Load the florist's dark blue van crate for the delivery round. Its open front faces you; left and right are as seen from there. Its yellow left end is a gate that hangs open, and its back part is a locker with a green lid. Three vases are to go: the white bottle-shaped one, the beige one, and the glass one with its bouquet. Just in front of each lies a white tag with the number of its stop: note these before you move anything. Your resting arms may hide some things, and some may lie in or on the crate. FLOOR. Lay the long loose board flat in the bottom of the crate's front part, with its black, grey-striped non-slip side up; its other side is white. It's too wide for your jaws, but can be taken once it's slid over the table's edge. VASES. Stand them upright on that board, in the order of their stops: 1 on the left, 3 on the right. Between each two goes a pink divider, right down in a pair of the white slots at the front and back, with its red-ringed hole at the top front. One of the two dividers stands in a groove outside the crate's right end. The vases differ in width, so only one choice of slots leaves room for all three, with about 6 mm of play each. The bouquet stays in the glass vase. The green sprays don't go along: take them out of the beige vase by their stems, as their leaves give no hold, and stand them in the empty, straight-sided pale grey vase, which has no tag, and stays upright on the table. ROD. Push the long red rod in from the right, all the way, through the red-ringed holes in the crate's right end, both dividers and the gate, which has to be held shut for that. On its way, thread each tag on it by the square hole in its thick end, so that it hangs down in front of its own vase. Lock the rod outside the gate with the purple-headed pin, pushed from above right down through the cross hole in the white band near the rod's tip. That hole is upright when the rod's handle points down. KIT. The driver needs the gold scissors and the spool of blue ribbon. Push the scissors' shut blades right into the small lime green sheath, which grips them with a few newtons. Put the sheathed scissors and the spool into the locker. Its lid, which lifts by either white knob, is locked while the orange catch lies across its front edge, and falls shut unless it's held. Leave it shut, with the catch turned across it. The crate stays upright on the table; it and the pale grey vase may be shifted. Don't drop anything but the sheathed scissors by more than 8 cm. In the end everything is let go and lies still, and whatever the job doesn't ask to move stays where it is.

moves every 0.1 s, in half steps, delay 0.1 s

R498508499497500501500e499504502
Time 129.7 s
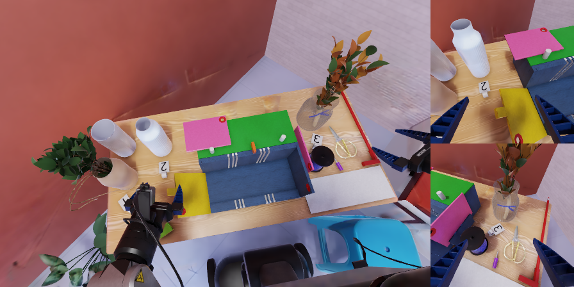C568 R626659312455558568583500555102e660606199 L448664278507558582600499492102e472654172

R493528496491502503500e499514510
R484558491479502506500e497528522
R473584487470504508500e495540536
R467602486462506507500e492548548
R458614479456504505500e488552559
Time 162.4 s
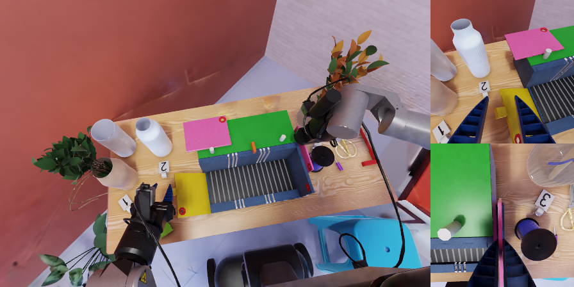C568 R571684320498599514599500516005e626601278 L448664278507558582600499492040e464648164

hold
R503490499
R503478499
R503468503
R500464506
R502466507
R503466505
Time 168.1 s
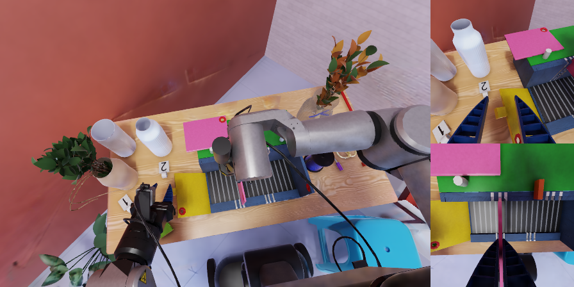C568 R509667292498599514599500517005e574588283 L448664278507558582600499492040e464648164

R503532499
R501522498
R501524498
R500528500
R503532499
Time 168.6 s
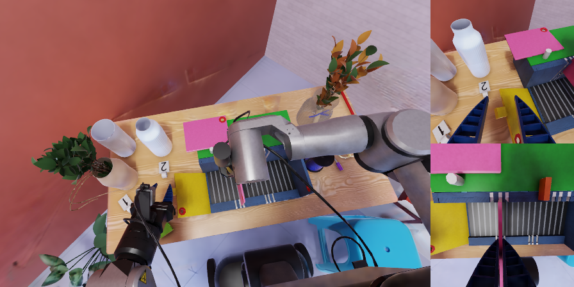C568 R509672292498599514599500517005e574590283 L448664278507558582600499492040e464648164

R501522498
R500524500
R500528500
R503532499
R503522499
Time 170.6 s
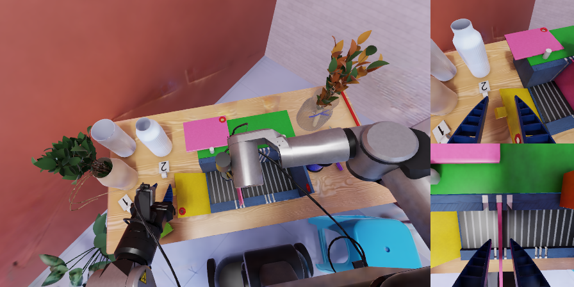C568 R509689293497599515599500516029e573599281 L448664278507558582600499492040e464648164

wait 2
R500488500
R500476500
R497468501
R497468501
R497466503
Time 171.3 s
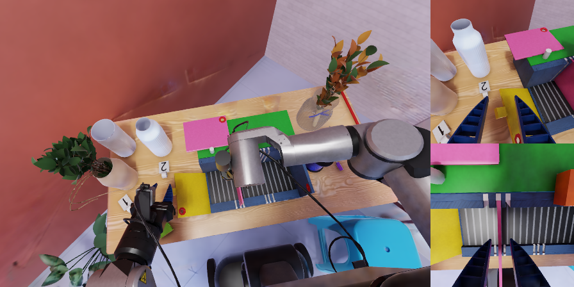C568 R509686292498599514599500516029e573598282 L448664278507558582600499492040e464648164

R497466503
R497480501
R497492501e499486502
R499496502e499488502
R501496504
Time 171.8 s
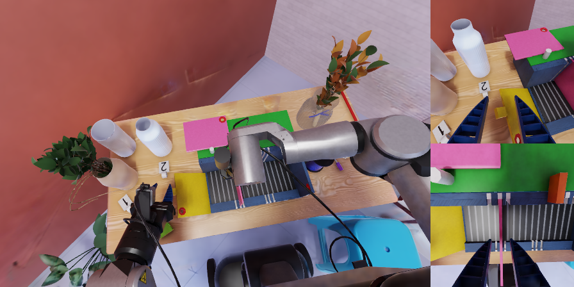C568 R509681292498599514599500516029e573595282 L448664278507558582600499492040e464648164

R499496502
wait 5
L499500504e497500501
L498500514505504506500e492500504
L495504530509508513500e487500509
L493508542509510518500e481498515
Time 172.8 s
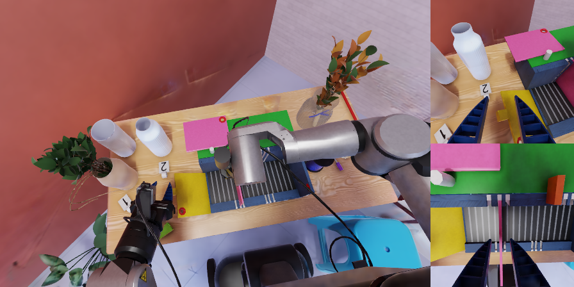C568 R509681293498599514599500516029e573594282 L448664280506556583599503490040e463648165

L494510553512512523500e475498520
L498514562514516529500e470496522
L501518565514518536500e467496525
L505522566515522540500e466494527
L510526564515524545500e464492529
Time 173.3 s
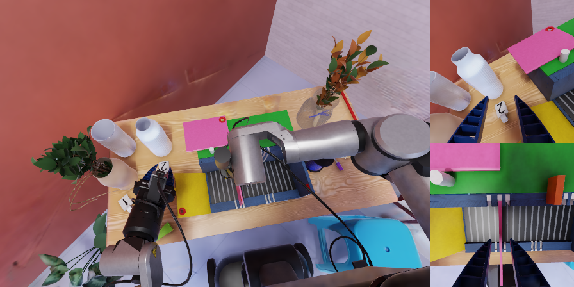C568 R509681293498599514599500516029e573594282 L446666294504547588594528481040e457647169

L513528559516524549500e464490529
L522530551517528553500e466488529
L527532542516530555500e466486529
L530534532516530555500e466484529
L533534523516530555500e468484528
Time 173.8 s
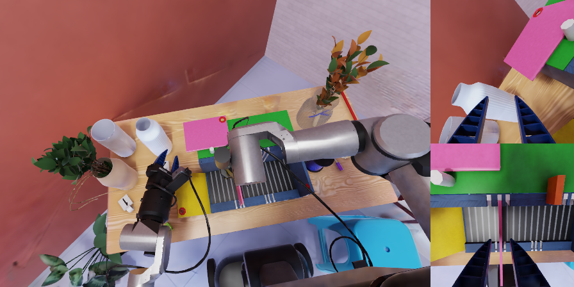C568 R509681293498599514599500516029e573594282 L451673309507533594558575469040e447644177

L534536513515530553500e471484527
L534534504514532548500e474484523
L532532497514530544500e477484520
L528528492511526539500e483488516
L523524488509520530500e486488512
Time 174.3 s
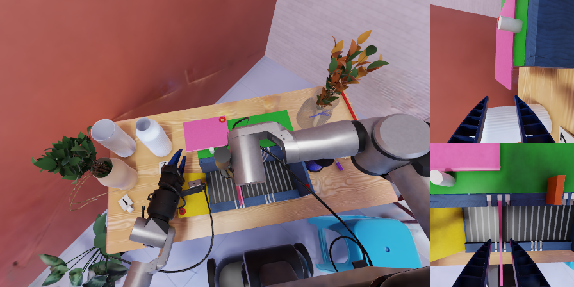C568 R509681293498599514599500516029e573594282 L458680311519525595513595472040e440640183

L516516490506516521500e488490511
L508512494503510511500e492494506
L503504499503504505500e497498503
hold
hold
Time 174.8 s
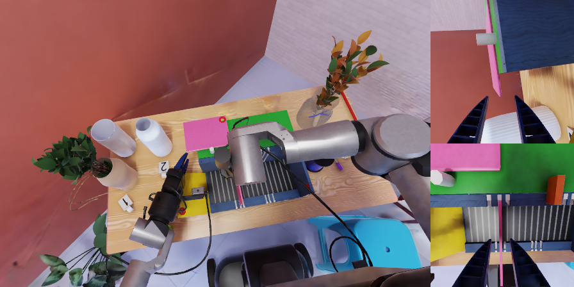C568 R509681293498599514599500516029e573594282 L462684309526524594494597477040e438638185

hold
hold
L502502513
L505504525
L507502525
L507502523
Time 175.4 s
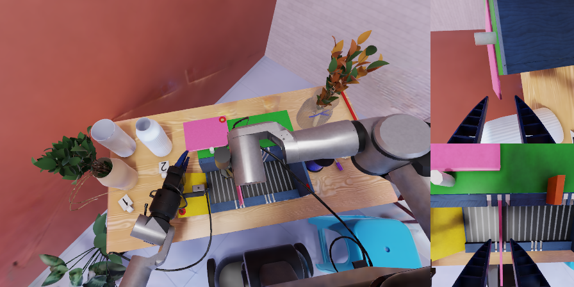C568 R509681293498599514599500516029e573594282 L462684312526524594493597477040e438639188

L509502526
L509502526
L507502525
L507504525
L507502523
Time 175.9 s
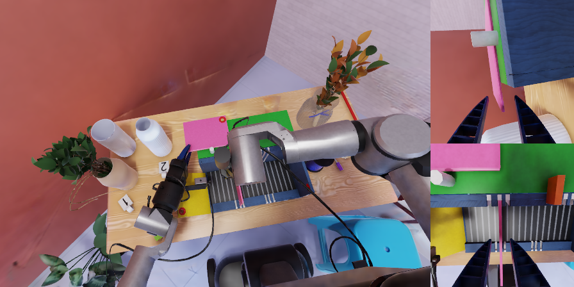C568 R509681293498599514599500516029e573594282 L464685319526524594493597477040e439640193

L507502513498498499460
L503500505498498499460
L502498501500500500476
L501502498500500500489
L501504498500500500490
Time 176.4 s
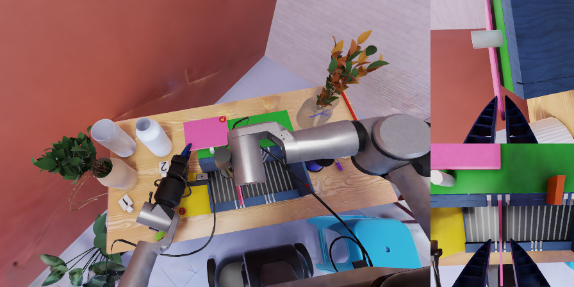C568 R509681293498599514599500516029e573594282 L465684321526523594494597477011e440641195

L501506498497500501490
L501496498
L501482498
L501474498
L499480497500500500491
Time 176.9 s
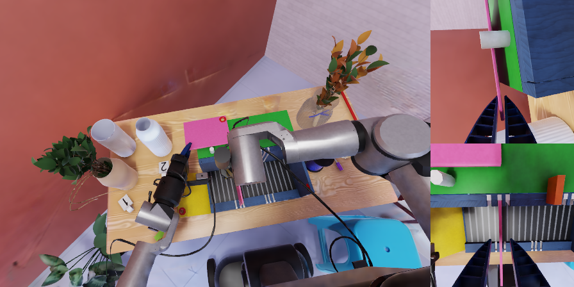C568 R509681293498599514599500516029e573594282 L465682321526524594493597477008e439640195

L499482497500500500493
L499478497500500500494
L499470497500500500494
L500472500
L499472502
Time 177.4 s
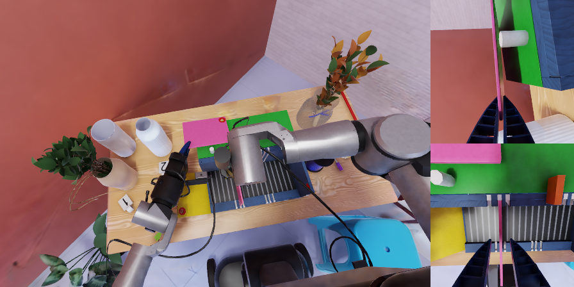C568 R509681293498599514599500516029e573594282 L465676321526525593493597476005e437638193

L499470502
L501462503
L502468501
L502482501
L501490503
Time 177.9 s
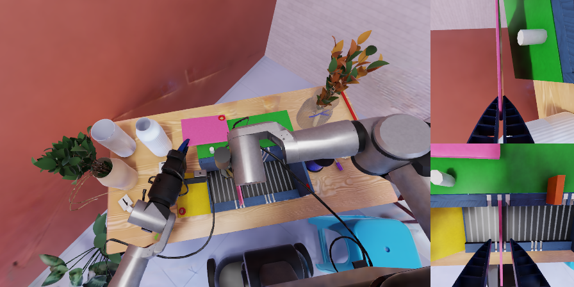C568 R509681293498599514599500516029e573594282 L465671321526525593493597476005e435636192

L501492503
L501492503
L501492503
L501492503
L501492503
L502494501
L502496501
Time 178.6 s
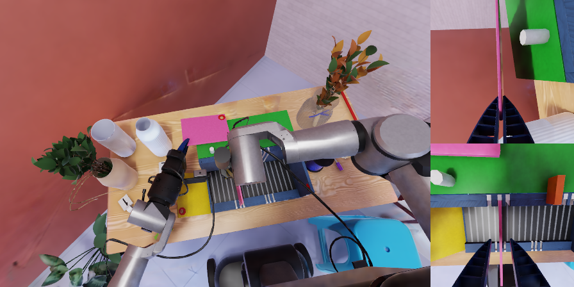C568 R509681293498599514599500516029e573594282 L465670321526525593493597476005e435636192

hold
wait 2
R503498497496504501500e506502502
R508492488482518505500e521510507
R517480478464536510500e541518511
R523464474450550514500e559526512
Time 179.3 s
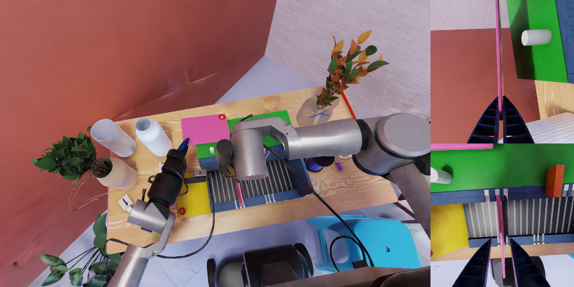C568 R509679290496600505600504507029e577595283 L465670321526524593493597476005e435636192

R525442474438558518500e574530510
R527420481430560522500e586534508
R530398497428560528500e592534501
R536382513429558532500e596534494
R549376532436552532500e591528489
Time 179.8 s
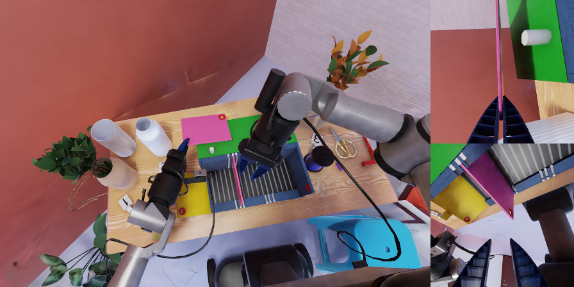C568 R515657284466583456587511453029e596602285 L465670321526525593493597476005e435636192

R557380541446542533500e583522484
R560394542457534531500e570518482
R554420536468526523500e555514484
R537454522483516516500e533508489
R516486509494506505500e514504496
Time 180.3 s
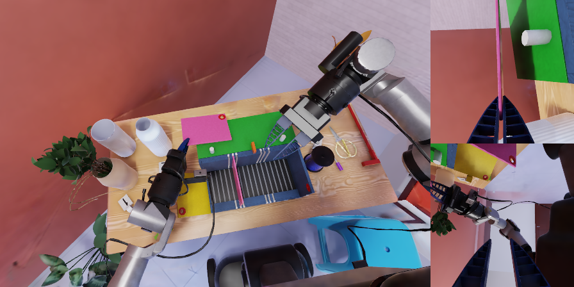C568 R528630292432548444566506425029e614606282 L465670321526525593493597476005e435636192

R504500501
hold
hold
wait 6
L503500497501502496496e499498497
L514496488502504486496e495494494
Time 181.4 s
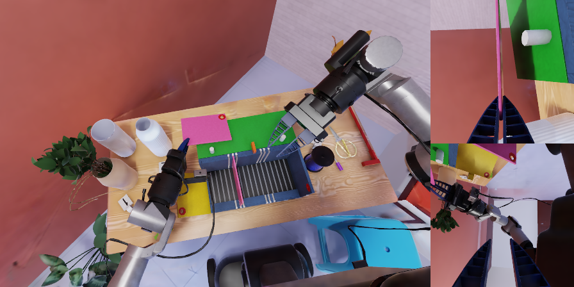C568 R529629293431546445565505424029e615607281 L465670321526525593493597476005e435636192

L524496476500506473496e493490487
L537492463499510462496e490486484
L545486451500514454496e489482480
L546484439499516449496e488480477
L544484434496518446496e488478477
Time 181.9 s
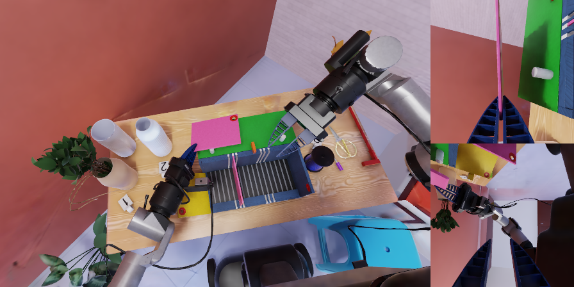C568 R529629293431546445565505424029e615607281 L474665312540511591525594477005e433633189

L538482430492518445496e488478479
L530482432490518451496e489478482
L523484438490516457496e490480484
L517486453493512469496e493486489
L509492471496506480496e495492494
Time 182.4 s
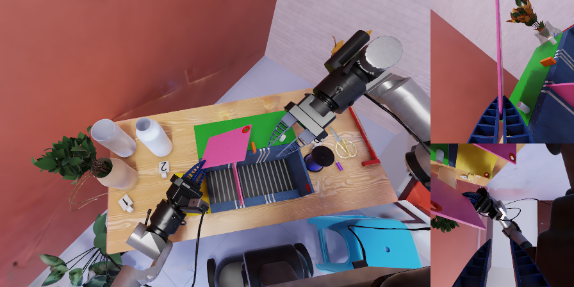C568 R529629293431546445565505424029e615607281 L483659296555494583560572465005e430628184

L504498489498502493496e498496499
L501502496
hold
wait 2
L506500495500504494496e501502504
L519496487498508480496e504510508
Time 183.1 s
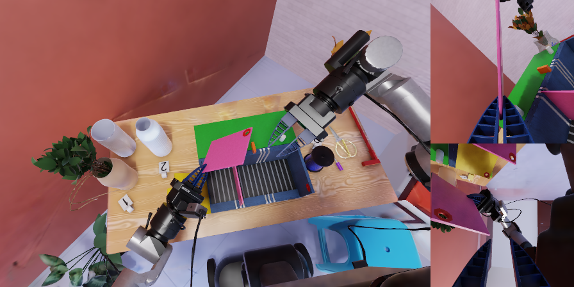C568 R529629293431546445565505424029e615607281 L483659293556492582563568463005e430627183

L531492474497516463496e509518513
L544486459495524450496e511524520
L550488448492530445496e514526523
L551484436491538441496e515528526
L546486433490540445496e514526528
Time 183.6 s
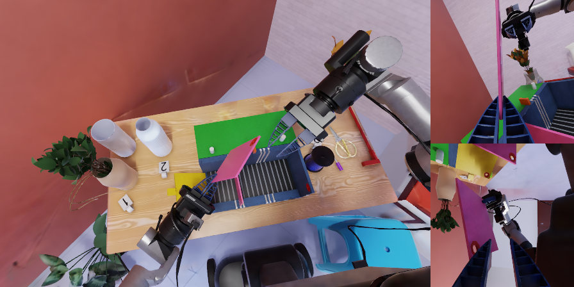C568 R529629293431546445565505424029e615607281 L494654283565469570576534445005e432631187

L536486438490538453496e513520525
L526490449490532464496e511516518
L514496469494520479496e507510511
L506500487498508493496e503504505
hold
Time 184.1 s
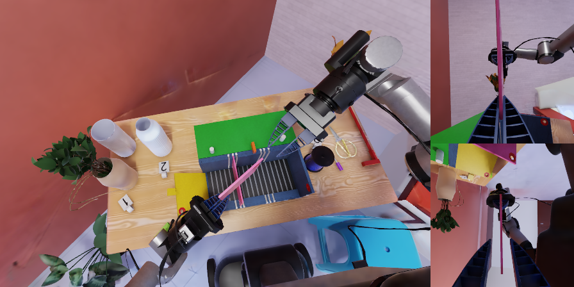C568 R529629293431546445565505424029e615607281 L501651270568451555565505424005e435636192

hold
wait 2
R494502492 L508496507
R488504484 L517490514
R485508481499502497500 L520484517
R486510483 L520484517
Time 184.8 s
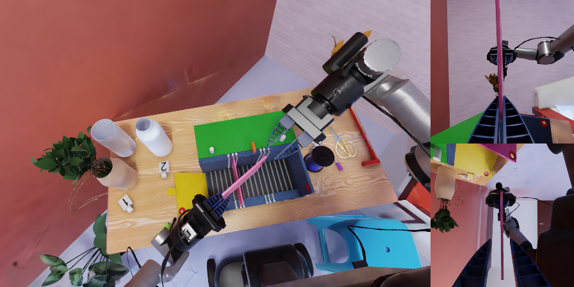C568 R527629291431546445564505424029e615608281 L503650271569452554564505423005e435636193

R486512485 L520484517
R485512487 L518482516
R482514484e504500499 L510488509
R481514481e504500499 L503494503
R486512485
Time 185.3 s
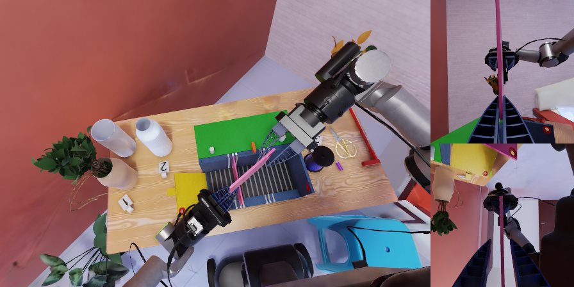C568 R523632287431547445564504423029e616609280 L507647274569452554564505423005e435637194

R494506494500500500471
R499504497498500499471
R500502500500500500484
hold
hold
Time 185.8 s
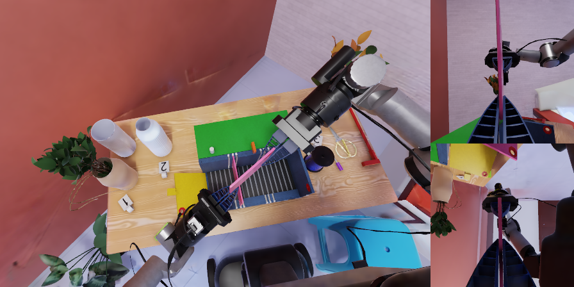C568 R522633286431547445564504423005e616609280 L507647274568452554564505424005e435637194

hold
L500498500500500500540
L500498500500500500540
L500504500499500502534
L498504499499500502514
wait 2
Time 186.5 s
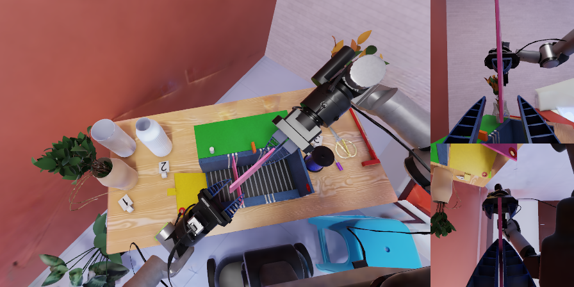C568 R522633286431547445564504423005e616609280 L507647274569451554564505423049e435637194

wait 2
L493506496
L488510490
L487512488
L486510490
L488510492
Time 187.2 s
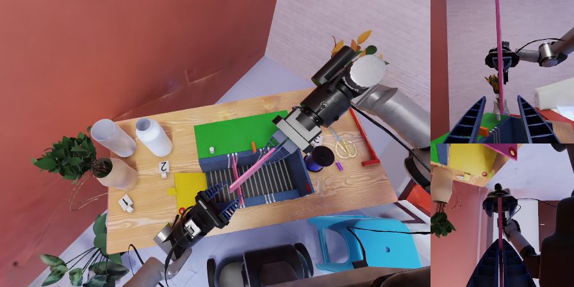C568 R522633286431547445564504423005e616609280 L504648273569451554564505423049e435636194

L490510491
L492508491
L492506493
L492506493
L492506493
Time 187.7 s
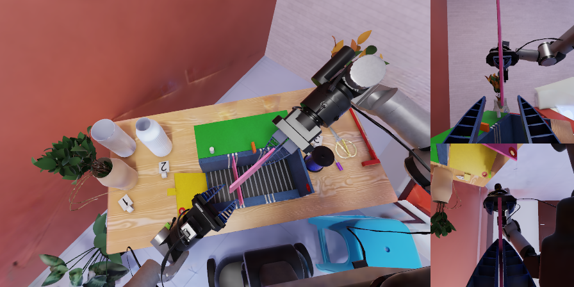C568 R522633286431547445564504423005e616609280 L502650271569452554564505424049e435636193

L495506494
L495506494
L495504494
L494504494
L494506494
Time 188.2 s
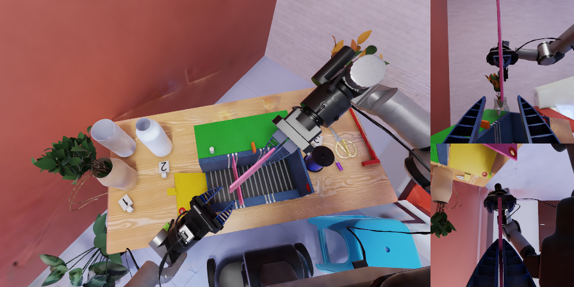C568 R522633286431547445564504423005e616609280 L500651270569452554564505424049e435636192

L494506494e496496507
L495506494e496496507
L495504496
L493504496
L493504496
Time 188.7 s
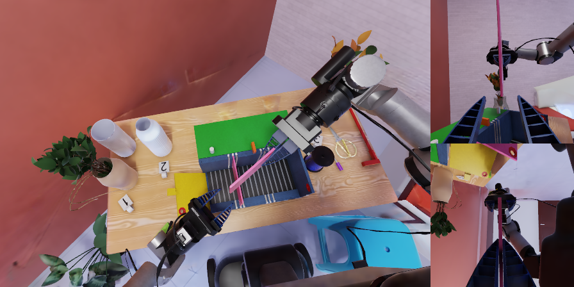C568 R522633286431547445564504423005e616609280 L499653268569452554564505423049e434635193

L496502499
hold
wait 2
L501526496491502508500e494492500
L491592481466510527500e477468501
L462668453440516551500e457438503
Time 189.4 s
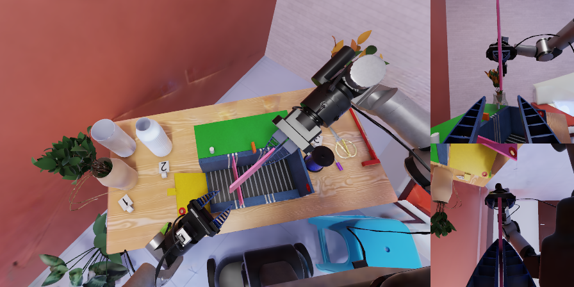C568 R522633286431547445564504423005e616609280 L498658267572459556562503422049e433633193

L412712418424514569500e449414503
L365706389422508574500e452406500
L346660383434502565500e463414497
L384592416457500543500e480444498
L452532466485500516500e492478500
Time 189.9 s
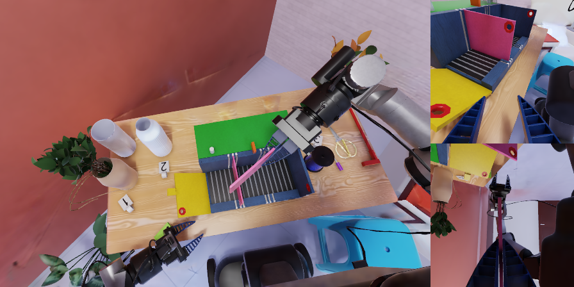C568 R522633286431547445564504423005e616609280 L471704244577538551560487421049e423614193

L493504496
hold
hold
hold
L463518499493500515500e496486505
L368552493481498548500e487456515
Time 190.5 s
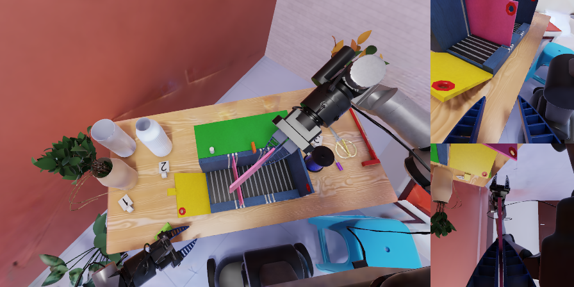C568 R522633286431547445564504423005e616609280 L466707241574545549560487421049e422611193

L283560489474494571500e483434520
L306532490479494561500e489444515
L411506497492498527500e496474507
L485498500
hold
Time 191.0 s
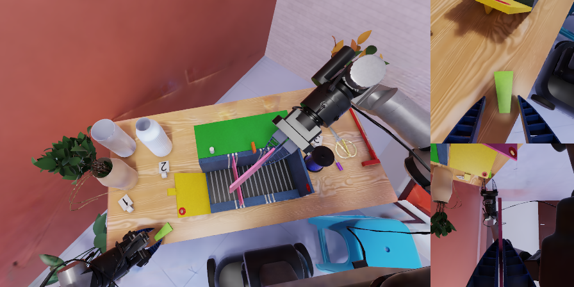C568 R522633286431547445564504423005e616609280 L431716240548577542566501425049e419601196

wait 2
R496506492505498497496e497496503
R492522479519488487496e489478509
R490544464540474473496e475454521
R493560462559462464496e463432526
R506568473575454460496e457416524
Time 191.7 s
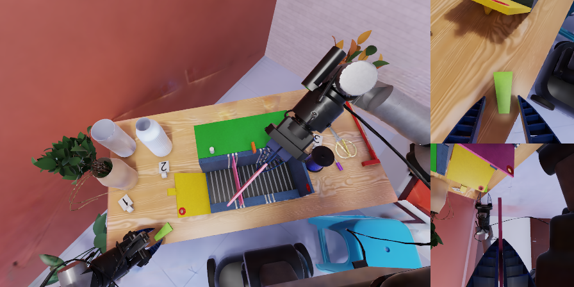C568 R521639282441561448571508430005e614605282 L431716240548577542566500425049e419601196

R523568494586450460496e456402520
R536554518590448461496e457392510
R546536540589446463496e460390500
R547514552583446469496e465394491
R544498555573452474496e472404483
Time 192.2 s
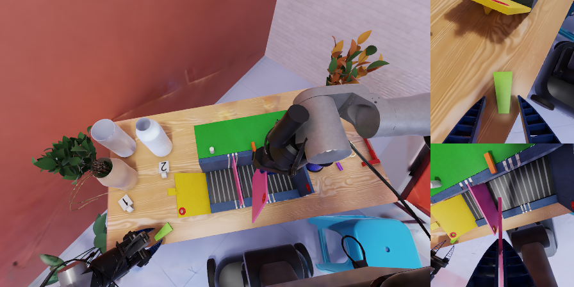C568 R528655286487599503598514485005e603579285 L431716239548577542566500425049e419601196

R538488547559460479496e479418481
R529484534543468484496e485438481
R518488522526480491496e491462487
R509494511510494495496e495484494
R503498503
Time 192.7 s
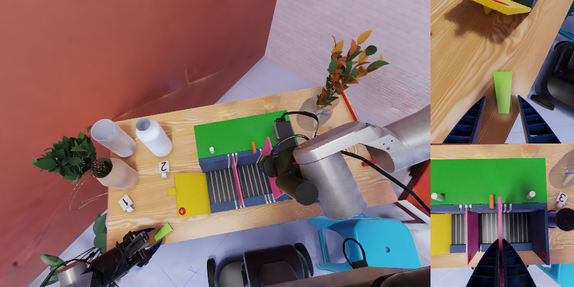C568 R535653295494592539599500516005e599563282 L431716239548577542566500425049e419601196

hold
R501498504
R501498504
R501498504
hold
hold
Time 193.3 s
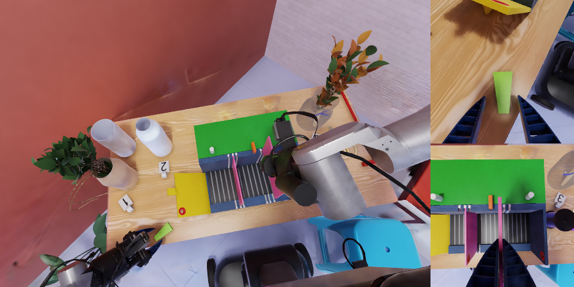C568 R535652295495592540599499516005e598563282 L431716239548577542566500425049e419601196

hold
R500510500
R500524500501500503496
R501532496
R502526492
R500524494
R501528496e497526510
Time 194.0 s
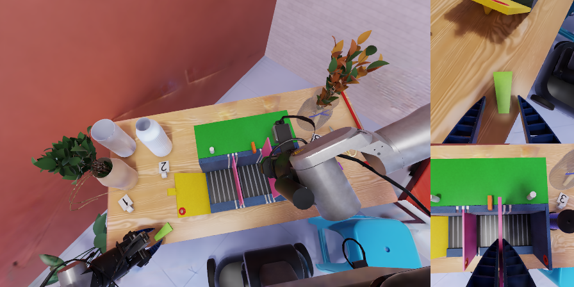C568 R535657296494591541599500516005e597565283 L431716239548577542566500425049e419601196

R502534494e497528510
R502524494
R501524496
R501528498
R501532496
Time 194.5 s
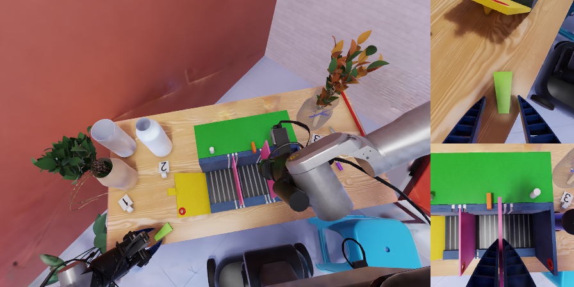C568 R535663296494591541599500516005e596570284 L431716239548577542566500425049e419601196

R501524496
R501524496
R501530496
R501534496
R501524496
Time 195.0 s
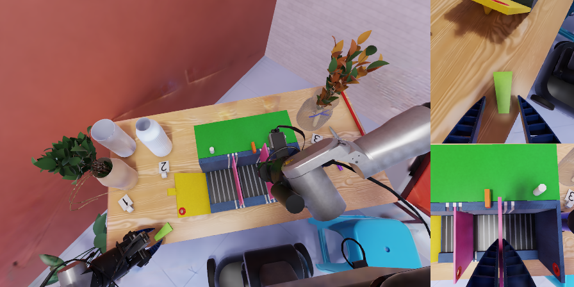C568 R535669296493591541599500516005e595573285 L431716239548577542566500425049e419601196

R501522496
R501528496
R501534496
R501524496
R501524496
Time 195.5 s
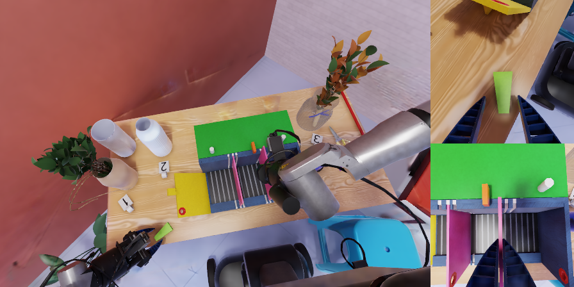C568 R535676296494591541599500516005e594578286 L431716239548577542566500425049e419601196

R501528496
R502534494
R501524496
R501524496
R501528498e503536503
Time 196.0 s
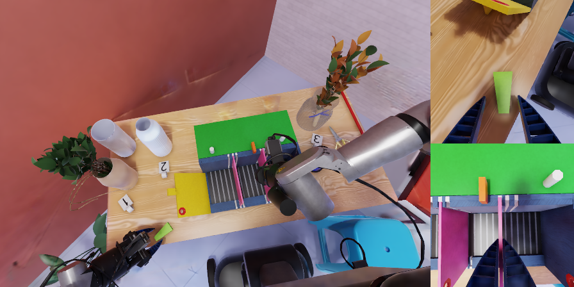C568 R535682296494591541599500516005e593582286 L431716239548577542566500425049e419601196

R504532495e506540502
R502524494
R500514500
R500508508
R501510504
